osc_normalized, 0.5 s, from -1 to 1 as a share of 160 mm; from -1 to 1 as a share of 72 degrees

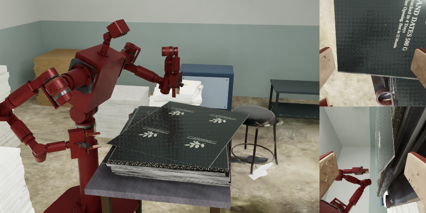R 147 -295 46, 74 67 0, 0 0 -100, 62. L 337 407 98, 2 -2 -100, 0 -100 2, 74. Camera 987 -1675 805, -32 88 -34, 94 34 0

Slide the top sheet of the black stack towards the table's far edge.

[-0.005, 0.004, 0.106, -0.002, -0.004, 0.002, -1.00, 0.000, 0.000, 0.000, 0.000, 0.000, 0.000, -1.00]
